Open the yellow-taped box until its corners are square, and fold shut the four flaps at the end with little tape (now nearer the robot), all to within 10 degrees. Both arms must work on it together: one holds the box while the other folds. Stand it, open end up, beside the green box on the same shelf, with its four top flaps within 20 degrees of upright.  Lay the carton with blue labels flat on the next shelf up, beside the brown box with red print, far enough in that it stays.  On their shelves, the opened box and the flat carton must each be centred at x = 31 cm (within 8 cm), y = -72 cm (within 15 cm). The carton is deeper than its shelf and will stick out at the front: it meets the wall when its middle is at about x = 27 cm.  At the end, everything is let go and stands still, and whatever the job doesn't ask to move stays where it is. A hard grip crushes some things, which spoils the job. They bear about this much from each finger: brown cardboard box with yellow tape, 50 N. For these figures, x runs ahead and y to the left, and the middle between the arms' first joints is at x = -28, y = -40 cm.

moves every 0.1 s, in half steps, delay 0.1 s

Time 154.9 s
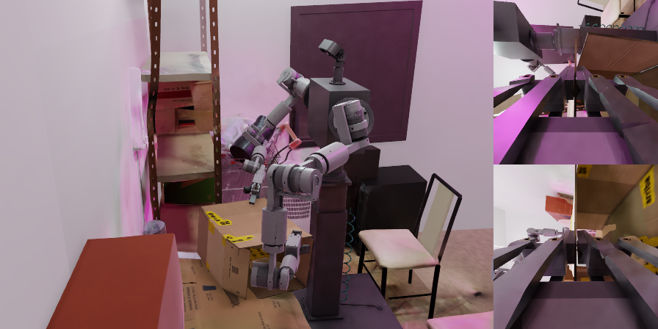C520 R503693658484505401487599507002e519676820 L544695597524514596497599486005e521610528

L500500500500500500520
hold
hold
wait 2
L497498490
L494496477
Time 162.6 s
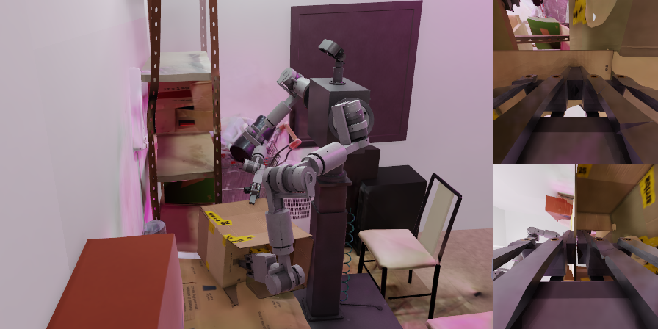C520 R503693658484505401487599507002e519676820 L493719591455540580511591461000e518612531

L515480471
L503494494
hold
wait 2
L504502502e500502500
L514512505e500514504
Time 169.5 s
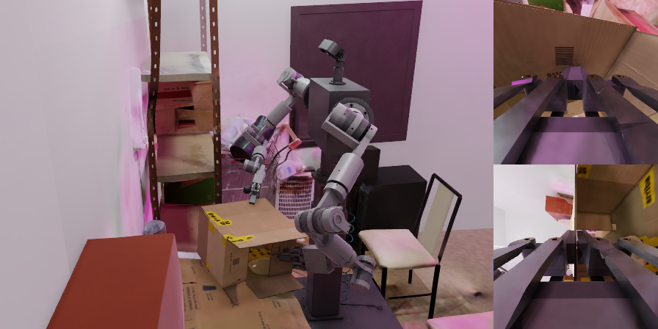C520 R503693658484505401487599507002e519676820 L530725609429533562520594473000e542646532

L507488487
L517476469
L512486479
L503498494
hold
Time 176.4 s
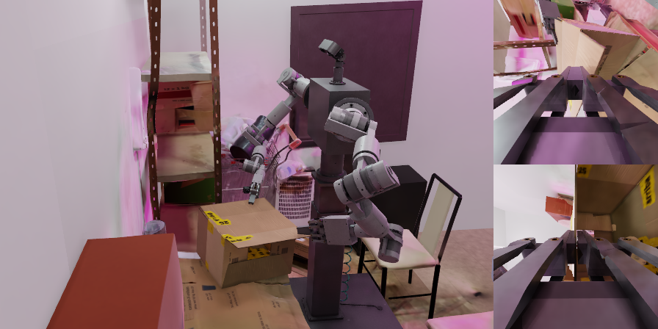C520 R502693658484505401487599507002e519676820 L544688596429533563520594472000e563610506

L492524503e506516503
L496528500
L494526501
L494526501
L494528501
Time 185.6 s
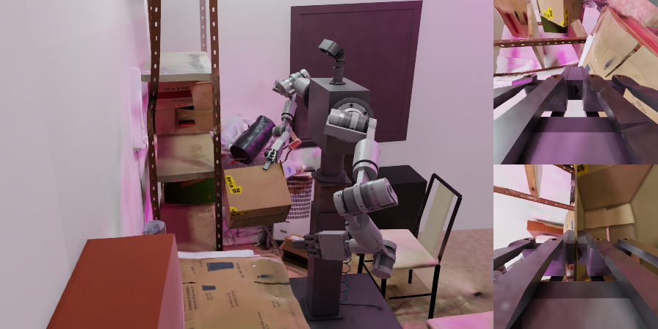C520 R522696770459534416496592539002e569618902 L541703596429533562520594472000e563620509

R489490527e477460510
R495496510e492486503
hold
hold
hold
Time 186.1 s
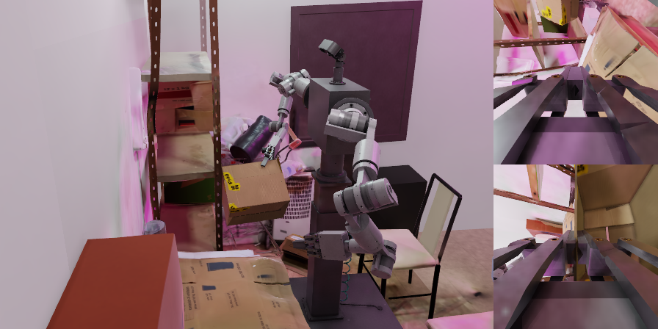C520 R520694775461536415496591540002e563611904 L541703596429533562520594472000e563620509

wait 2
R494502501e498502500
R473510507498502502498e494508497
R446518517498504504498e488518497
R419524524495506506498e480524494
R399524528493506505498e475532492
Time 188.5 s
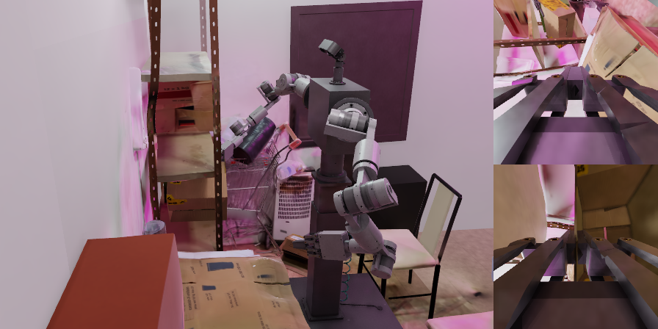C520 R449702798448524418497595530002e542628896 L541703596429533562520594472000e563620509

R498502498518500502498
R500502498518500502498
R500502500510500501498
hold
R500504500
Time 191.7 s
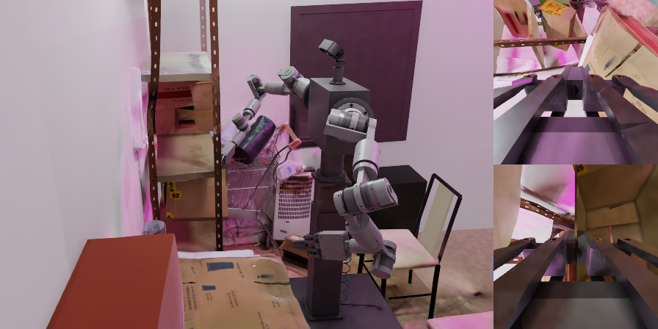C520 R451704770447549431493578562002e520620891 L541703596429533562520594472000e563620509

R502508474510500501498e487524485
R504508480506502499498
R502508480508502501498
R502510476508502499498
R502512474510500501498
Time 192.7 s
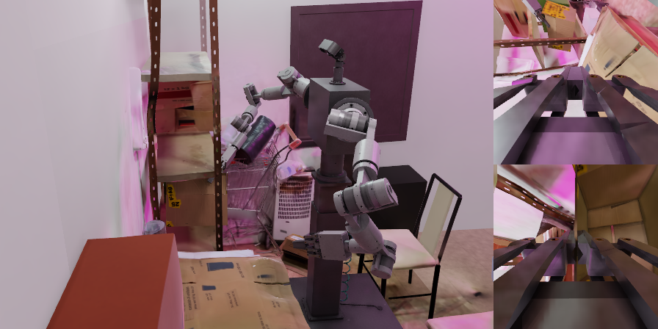C520 R452709758445560442493566575002e512633880 L541703596429533562520594472000e563620509

R502512474512500501498e499548466
R502510474512500501498e505554464
R506514476512500499498
R504508482506500501498
R502506484508500501498e503534472
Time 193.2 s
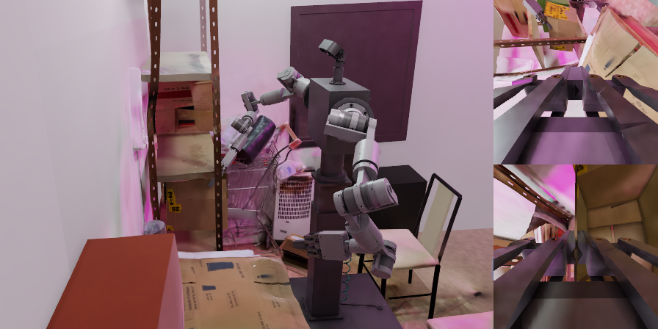C520 R453712752445566449492557582002e509643871 L541703596429533562520594472000e563620509

R504512480514500501498e496542457
R504514474512502499498
R503512472512500501498
R502508480510500501498
R504506482514500501498
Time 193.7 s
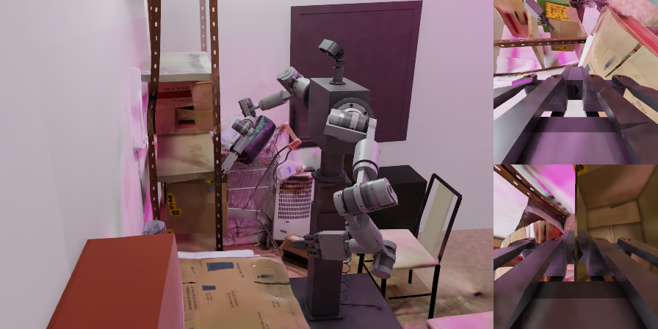C520 R454715746444571456492548588002e506650860 L541703596429533562520594472000e563620509

R502506482516500502498e489530445
R502504480516498502498e493530445
R504506482514500501498
R503504486510502501498
R501502486510500501498
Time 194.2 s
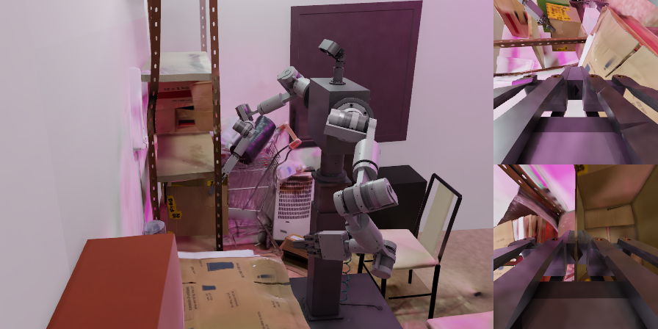C520 R454717742443575467492535593002e503656847 L541703596429533562520594472000e563620509

R501504486512500501498
R501504488512500501498
R501502488512500501498
R501502490510500501498e501514466
R501502492508498501498e505514472
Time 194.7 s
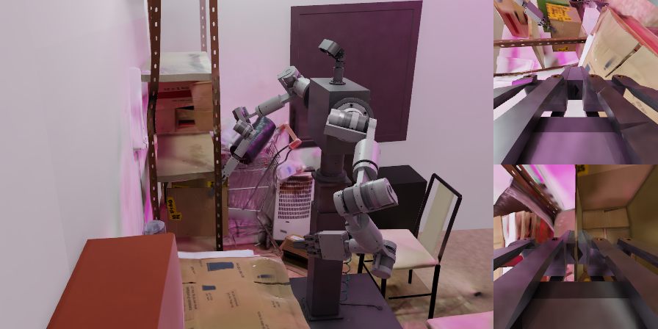C520 R454718739443578475492525597002e499658836 L541703596429533562520594472000e563620509

R501502494508500501498
R500500496
R501500494504500500498
R501502494506500501498
R501500494508500501498
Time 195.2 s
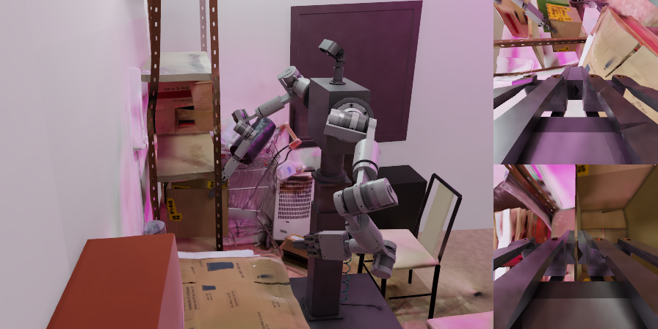C520 R454718738442579480492519598002e499660830 L541703596429533562520594472000e563620509

R500500496508500501498
R501502494506500501498e508512481
R501502494506500501498e510514481
hold
R500500498504500500498
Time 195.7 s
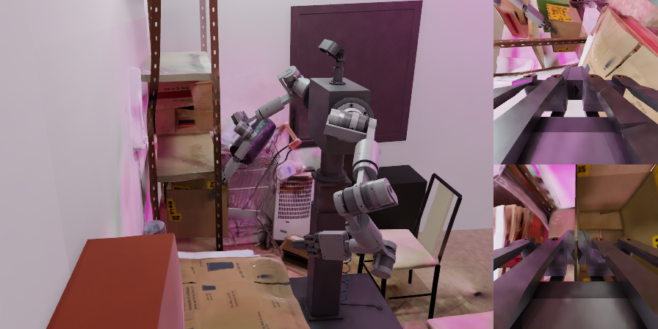C520 R454718737442580485492513599002e499661824 L541703596429533562520594472000e563620509

R500500496
R500502496506500501498
R500502496508500501498
R501502494506498501498
R500502496506500501498e510510483
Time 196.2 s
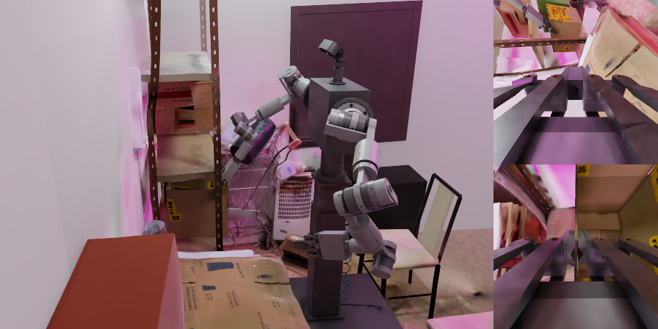C520 R454718736441580488491508599002e498661819 L541703596429533562520594472000e563620509

R500500496506500501498e512512481
hold
hold
hold
hold
R500500502500500500524
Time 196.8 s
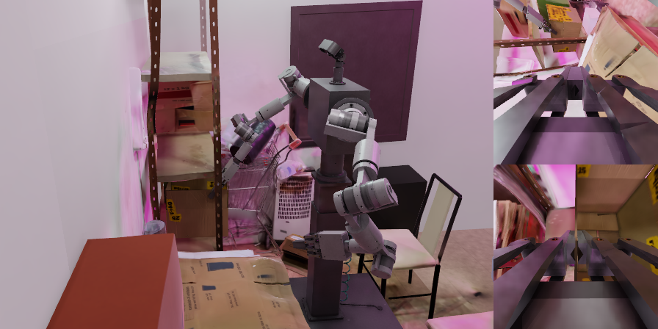C520 R454718735441580491491505599002e499662816 L541703596429533562520594472000e563620509

R500500500500500500524
R500502500500500500519
hold
hold
hold
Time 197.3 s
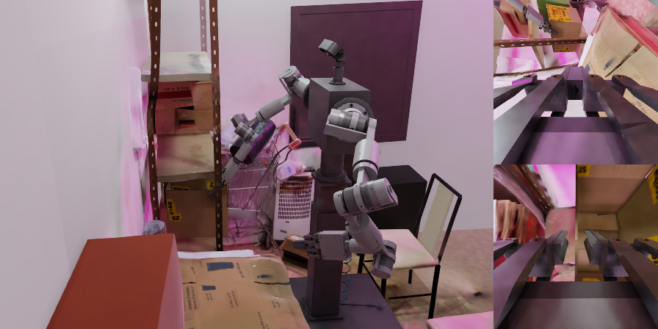C520 R454718735441580491491505599025e499662816 L541703596429533562520594472000e563620509

hold
R518474504
R538448506
R542442506
R542442506
R542442506
R542442506e503502466
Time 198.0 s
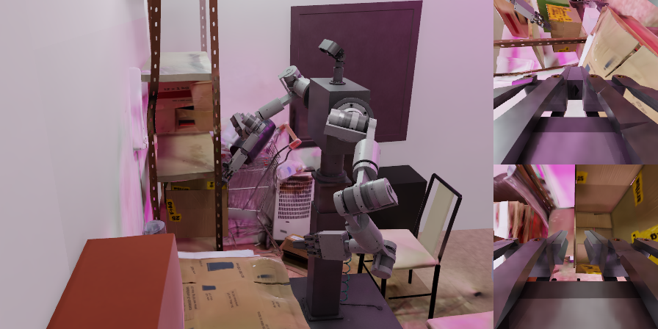C520 R464706737441581491491504600025e498661813 L541703596429533562520594472000e563620509

R524468504e508506479
R504492500
hold
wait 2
R501502494e502502500
R504508480494498501500e508506503
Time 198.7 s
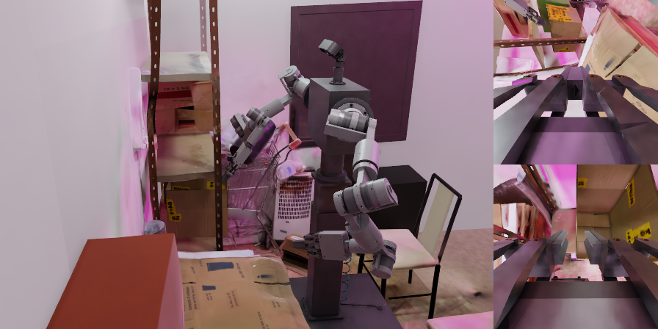C520 R469699737441580491491505599025e498662809 L541703596429533562520594472000e563620509

R508512463486494501500e513512513
R513518449482492498500e518516520
R518520437478490498500e524520522
R525520426472488499500e528524527
R534518419468486497500e533526531
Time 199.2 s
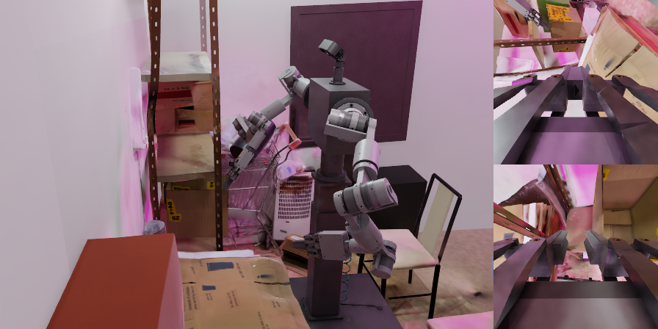C520 R472703723443578473484521596025e503666813 L541703596429533562520594472000e563620509

R542512418468486497500e535526530
R550506416466486497500e537524530
R558500419464484495500e539524534
R561492426465484493500e541522534
R563486434467486493500e541520530
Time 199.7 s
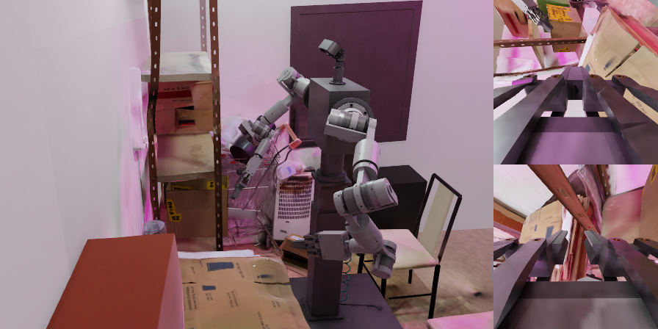C520 R485705701452565442472552581025e513672821 L541703596429533562520594472000e563620509

R564482442469488493500e538518528
R561478452471488493500e536514528
R554478463474490496500e530512525
R547480472480492496500e526508519
R536484481486494497500e519506514
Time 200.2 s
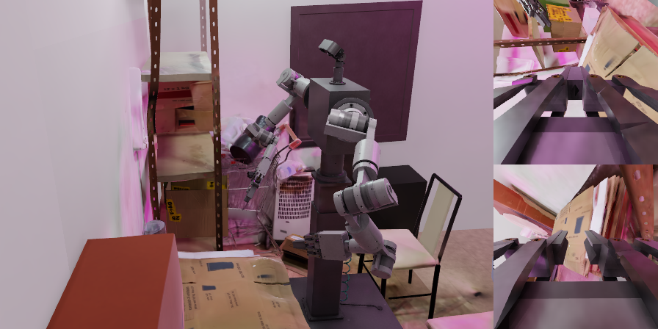C520 R501699687462549421468573560025e522676828 L541703596429533562520594472000e563620509

R521492490492496497500e511502509
R506498497e503500506
hold
hold
hold
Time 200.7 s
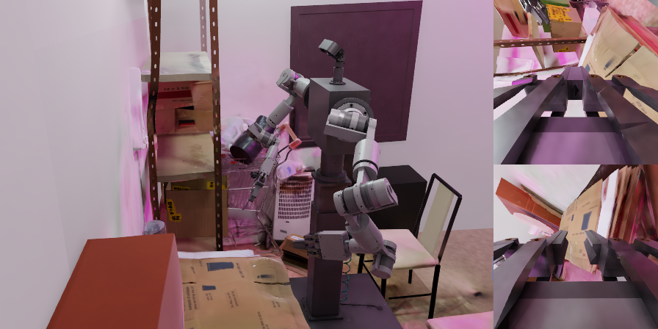C520 R505698685465545418467576556025e524677830 L541703596429533562520594472000e563620509

hold
R500500498498500498500e502500502
R501506492496500498500e508504501
R500512484492500495500e514506499
R500518474489502491500e520510498
R503524468487502489500e525512494
R505528466485502489500e531514495
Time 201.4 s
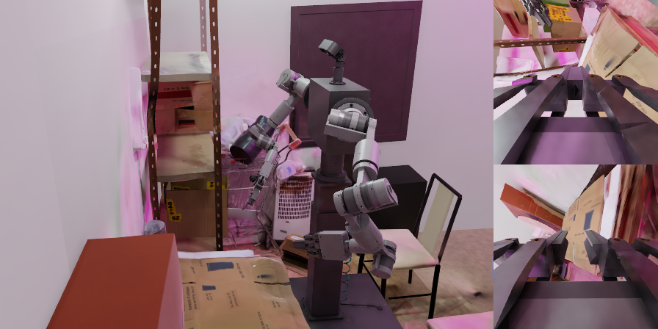C520 R504701681467541415471581551025e527678830 L541703596429533562520594472000e563620509

R505534468481502486500e537514495
R509540469481502486500e541514496
R515544473481502486500e543514494
R520546480479500486500e545514496
R523548486477500486500e547514496
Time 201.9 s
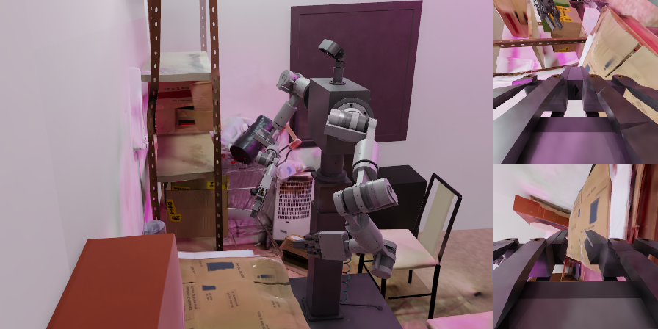C520 R506711673470530409482592536025e537682828 L541703596429533562520594472000e563620509

R529550493479502486500e549512493
R538548498479500486500e549512493
R544546504479500486500e547510494
R545542512481500486500e549508495
R551538517483498488500e545506496
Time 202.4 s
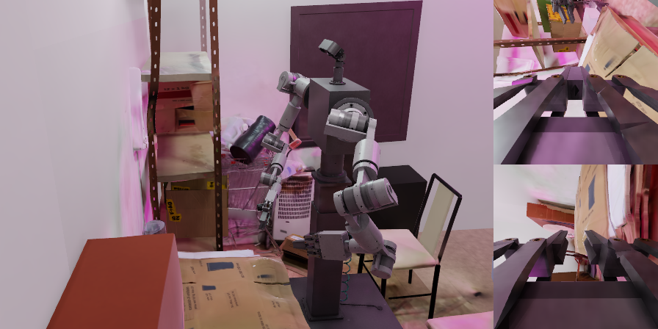C520 R516725672473515405495598517025e550685827 L541703596429533562520594472000e563620509

R550534519485498491500e541504496
R548526521487498491500e537504495
R544520520489498491500e530502497
R536516518491498493500e524502496
R527512515492500495500e518502496
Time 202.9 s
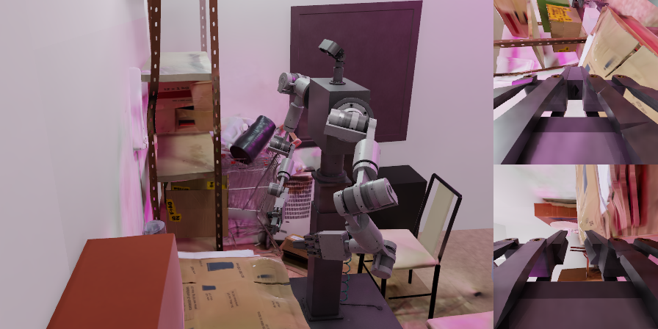C520 R529732677476506403503600505025e560686826 L541703596429533562520594472000e563620509

R515506509e510500497
R506500503e504500498
hold
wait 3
L500506500500498500500e502510502
L502520504502498500500e503528508
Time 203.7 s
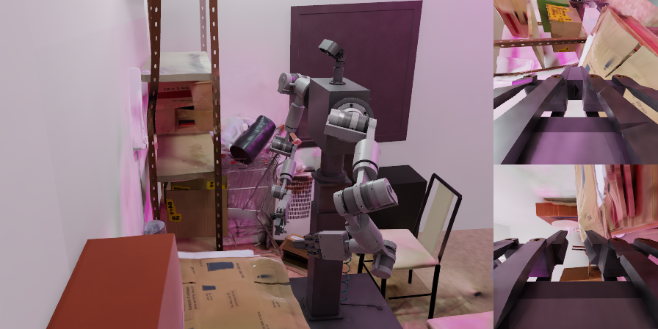C520 R532734679476504403505600503025e562687825 L541703596429533562520594472000e564621509

L501540508504498500500e508548517
L501556512506496503500e516568524
L500568516508492505500e525584535
L498576522510488505500e534596543
L498580526512484505500e547600555
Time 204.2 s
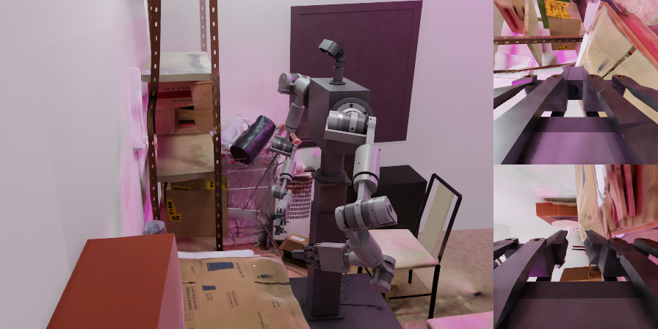C520 R532734679476504403505600503025e562687825 L541717599425528560518596478000e568637516

L498578526511478507500e560602564
L500576522509474507500e571596573
L503570514510470505500e581586578
L509564507508466505500e590576585
L520558498504464504500e594564589
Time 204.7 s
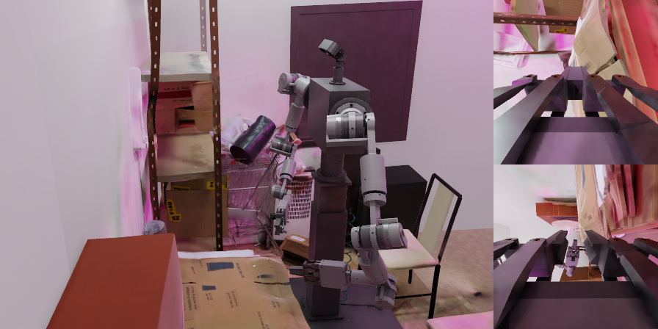C520 R532734679476504403505600503025e562687825 L540737603411518543515598491000e585661534

L529548491504464504500e592550589
L536540483502466502500e586536585
L540532480498470500500e575522574
L540522482498474500500e562514562
L534516485498480500500e546508549
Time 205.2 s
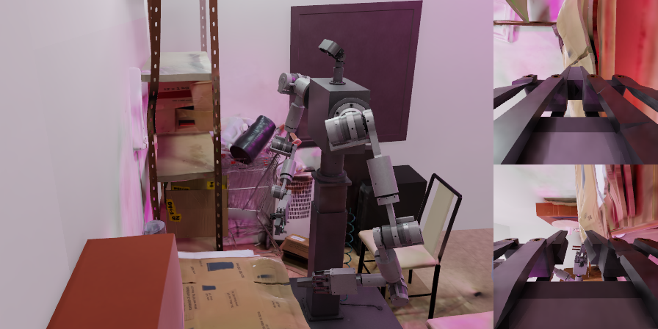C520 R532734679476504403505600503025e562687825 L548748599402515514514599497000e607673555

L521508490498488500500e526504527
L510502499e509500507
hold
hold
hold
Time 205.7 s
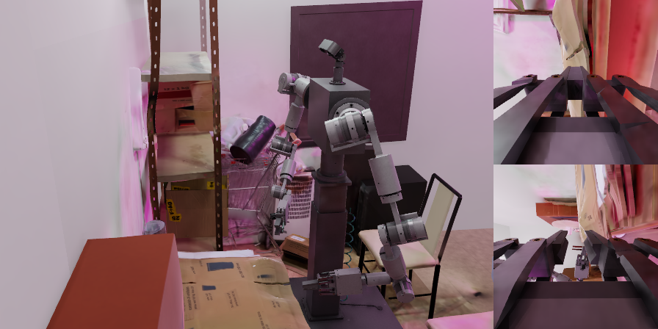C520 R532734679476504403505600503025e562687825 L551750597401515506515599497000e612674562

hold
R500500500500500500516 L494502499500500500518
R500500500500500500516 L488504499500500500518
R500500500500500500512 L484504500500500500534
L484504500500500500521
L480504500500500500512
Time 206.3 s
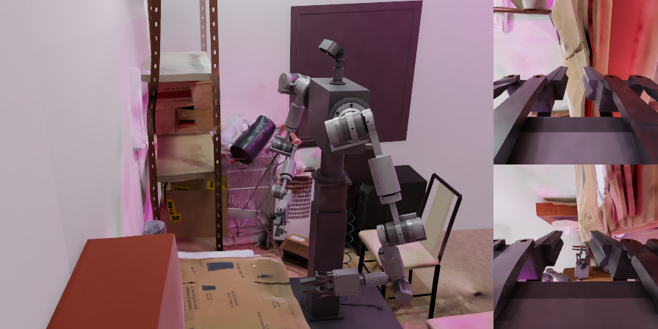C520 R532734679476504403505600503040e562687825 L549750598401515506515599497029e611674562

L478502502
L476500502
L476500502
L476500502
L474500501
